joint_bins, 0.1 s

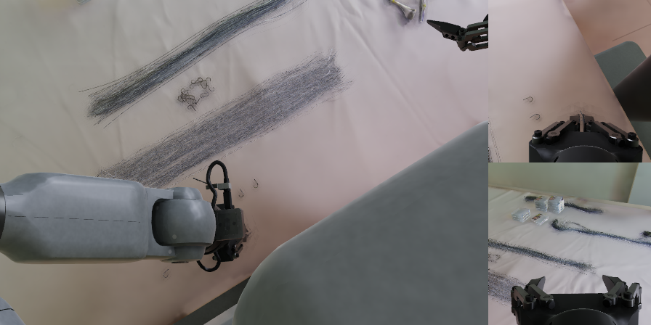R joints 84 -74 -85 117 3 -30 -79, 299 -454 226, 76 29 -58, 37 -93 1, 89. L joints -24 -78 114 -114 -57 28 -4, 168 -17 13, -15 -30 -94, -90 43 0, 7. Camera 116 17 1091, 15 -9 -98, -52 -85 0

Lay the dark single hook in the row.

128 128 128 128 128 128 128 255 123 129 127 128 128 126 133 14
